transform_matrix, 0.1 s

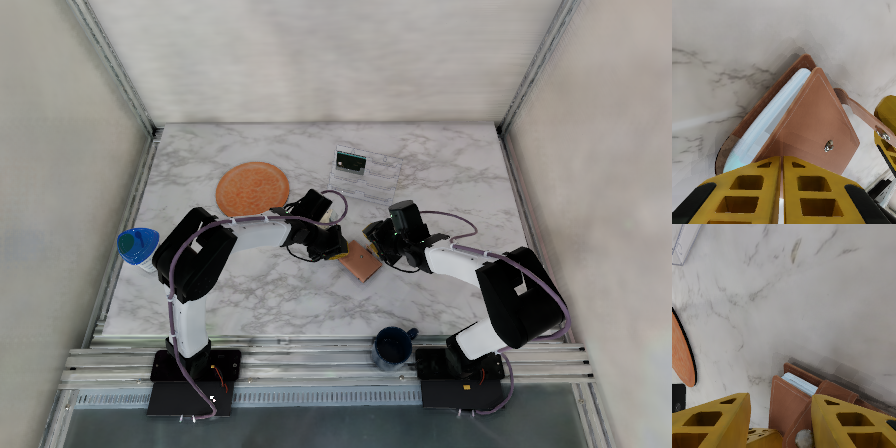R 308 -111 53, 48 48 -73, -53 -51 -68, 30. L 278 -41 32, 3 -63 -78, 9 -77 63, 0. Camera -173 -10 954, 51 -1 -86, -1 -100 1
right matrix: 0.699 -0.530 0.480 0.308 -0.715 -0.509 0.480 -0.111 -0.010 -0.679 -0.734 0.053; gripper: 0.030
left matrix: 0.996 0.087 0.028 0.278 0.085 -0.773 -0.629 -0.041 -0.033 0.629 -0.777 0.032; gripper: 0.000

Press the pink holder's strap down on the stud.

right matrix: 0.692 -0.537 0.482 0.297 -0.721 -0.509 0.469 -0.101 -0.007 -0.673 -0.740 0.052
left matrix: 0.996 0.082 0.043 0.280 0.091 -0.773 -0.628 -0.043 -0.018 0.629 -0.777 0.032
